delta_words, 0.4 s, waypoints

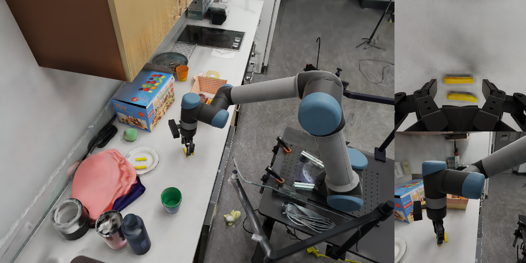R -53 955 780, -10 99 -3, -33 0 94, 68. Camera 1188, 0 73 68, 100 0 0

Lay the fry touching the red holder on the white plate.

R down 20 near 2 tipaway 0 open 1
